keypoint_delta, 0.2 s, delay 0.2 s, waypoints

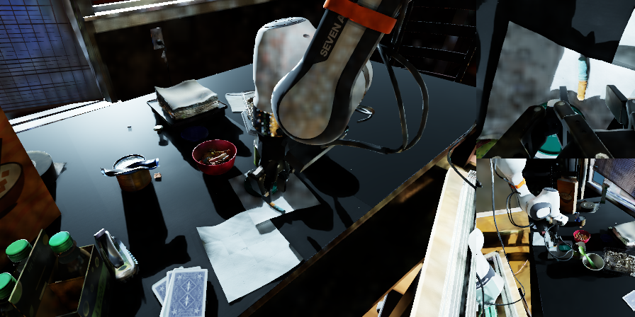R 62 435 454, 1 100 0, -72 1 -69, 44. Camera 484, -2 60 80, 100 4 0

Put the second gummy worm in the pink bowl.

R504517497505501499492501500
